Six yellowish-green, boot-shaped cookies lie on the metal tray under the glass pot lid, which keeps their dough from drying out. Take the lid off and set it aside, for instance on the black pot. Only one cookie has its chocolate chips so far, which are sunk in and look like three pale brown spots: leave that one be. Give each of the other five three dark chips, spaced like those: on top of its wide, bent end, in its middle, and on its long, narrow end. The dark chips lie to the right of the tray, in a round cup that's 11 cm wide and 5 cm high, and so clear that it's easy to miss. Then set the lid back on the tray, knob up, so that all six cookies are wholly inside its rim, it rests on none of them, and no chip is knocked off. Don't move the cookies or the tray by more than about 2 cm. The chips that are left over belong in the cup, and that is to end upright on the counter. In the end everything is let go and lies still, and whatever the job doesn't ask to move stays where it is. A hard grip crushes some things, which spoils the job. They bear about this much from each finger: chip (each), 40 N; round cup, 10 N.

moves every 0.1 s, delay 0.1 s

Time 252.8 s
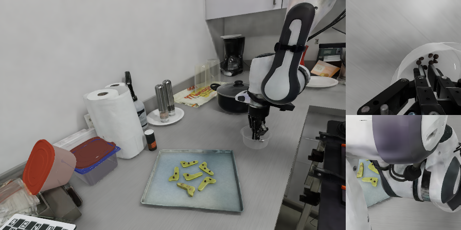C527 R574621402499600500503500400013e609458366

hold
R499500500500499499488
R500500501500499500488
R500500501500500500490
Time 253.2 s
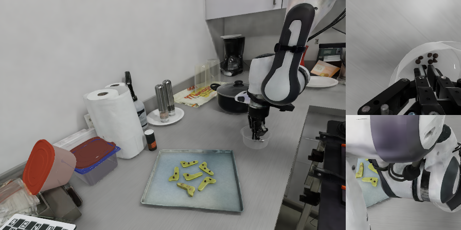C527 R573621402500600500503500400005e609458365

R501500501500500500495
R501500500500500500495
R500500500500500500495
hold
R500498500
R500496500
R500476500
R500456500
R497435495
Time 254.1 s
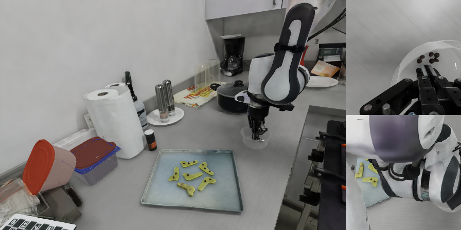C527 R573619403499600501503501400005e611456363

R496419489
R489432476498498499495
R484451465498496499495
R479472457498494499495
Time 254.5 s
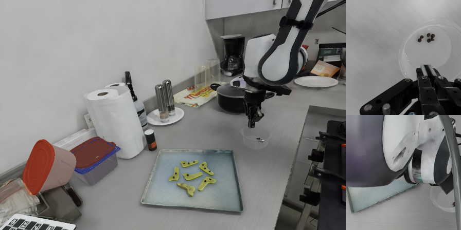C527 R568603402499600502505502400005e616448354

R484487462498495499496
R481495463498495498496
R478498466498495498496
R473499465498495498496
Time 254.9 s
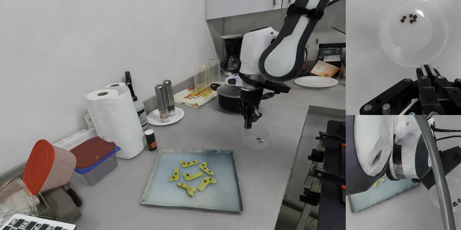C527 R559599391498600501512501401005e617446348

R477499471498496498496
R475501472499495498496
R472503472499495498496
R467504470499494498496
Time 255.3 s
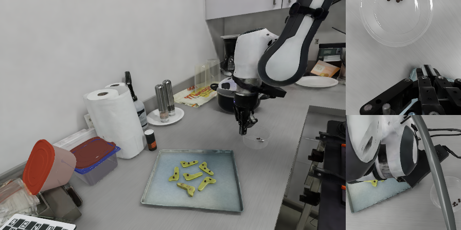C527 R552599384498600501516501401005e615446347

R472504475498495498496
R471505474498495498496
R470505474499495497496
R466506472499494497496
